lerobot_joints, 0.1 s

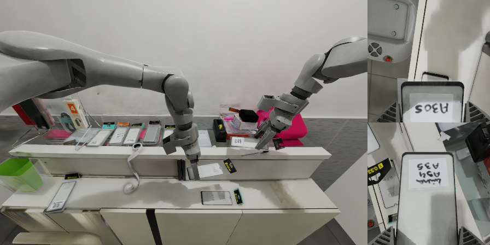R joints 93 -57 -156 -98 57 -30 56, 530 -317 133, 9 24 -97, 94 -34 0, 70. L joints -54 24 108 -102 90 -64 14, 441 -28 36, -3 -20 -98, 98 18 -7, 70. Base. Camera 60 21 541, 84 0 -55, 1 -100 1
{"right_j1.pos": 93.1, "right_j2.pos": -56.6, "right_j3.pos": -156.5, "right_j4.pos": -97.7, "right_j5.pos": 56.8, "right_j6.pos": -29.8, "right_j7.pos": 55.6, "right_grip.pos": 59, "left_j1.pos": -53.6, "left_j2.pos": 24.4, "left_j3.pos": 108.0, "left_j4.pos": -102.1, "left_j5.pos": 89.8, "left_j6.pos": -64.1, "left_j7.pos": 13.6, "left_grip.pos": 58, "forward.pos": 0.0, "left.pos": 0.0, "turn_left.pos": 0.0}

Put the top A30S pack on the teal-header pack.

{"right_j1.pos": 93.1, "right_j2.pos": -56.6, "right_j3.pos": -156.5, "right_j4.pos": -97.7, "right_j5.pos": 56.8, "right_j6.pos": -29.8, "right_j7.pos": 55.6, "right_grip.pos": 56, "left_j1.pos": -49.3, "left_j2.pos": 23.4, "left_j3.pos": 104.5, "left_j4.pos": -103.4, "left_j5.pos": 96.2, "left_j6.pos": -64.0, "left_j7.pos": 16.4, "left_grip.pos": 56, "forward.pos": 0.0, "left.pos": 0.0, "turn_left.pos": 0.0}
